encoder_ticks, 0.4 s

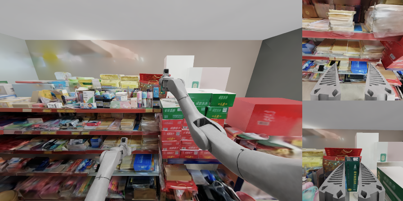R joints -11 1 -20 -84 26 -49 -35, 750 -102 290, 100 -7 1, -7 -100 -1, 54. L joints 67 -1 -1 -101 -1 54 1, 535 229 -324, 77 0 -64, 2 -100 3, 118. Base. Camera -119 23 335, 96 0 -28, 0 -100 0
1927,2061,1823,1090,2338,1496,1650,54,2807,2037,2037,898,2036,2660,2058,118,0,0,2048

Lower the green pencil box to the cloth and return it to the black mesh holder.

1921,2083,1814,1076,2338,1485,1624,47,2807,2037,2037,898,2036,2660,2058,118,0,0,2048
